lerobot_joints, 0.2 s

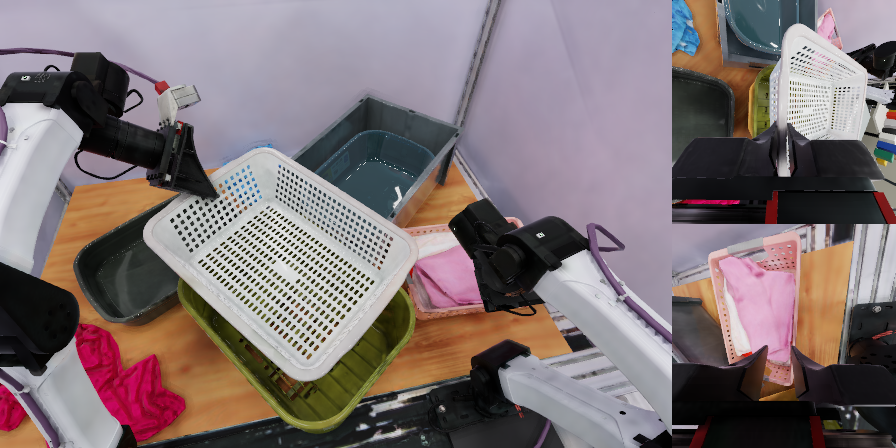R joints 13 45 45 -79 37 110, 147 -348 145, 27 -55 -79, -93 7 -37, 38. L joints -12 110 124 -81 47 16, 344 111 296, 10 -77 -63, -65 -53 55, 13. Camera -121 -3 717, 63 -14 -76, -21 -98 0
{"right_j1.pos": 13.0, "right_j2.pos": 45.4, "right_j3.pos": 45.0, "right_j4.pos": -78.8, "right_j5.pos": 37.0, "right_j6.pos": 109.6, "right_grip.pos": 43, "left_j1.pos": -12.3, "left_j2.pos": 109.6, "left_j3.pos": 123.7, "left_j4.pos": -81.4, "left_j5.pos": 47.4, "left_j6.pos": 16.1, "left_grip.pos": 15}

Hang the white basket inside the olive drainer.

{"right_j1.pos": 11.3, "right_j2.pos": 44.7, "right_j3.pos": 42.4, "right_j4.pos": -81.8, "right_j5.pos": 39.4, "right_j6.pos": 110.1, "right_grip.pos": 44, "left_j1.pos": -13.6, "left_j2.pos": 111.5, "left_j3.pos": 126.6, "left_j4.pos": -87.5, "left_j5.pos": 50.5, "left_j6.pos": 17.3, "left_grip.pos": 0}
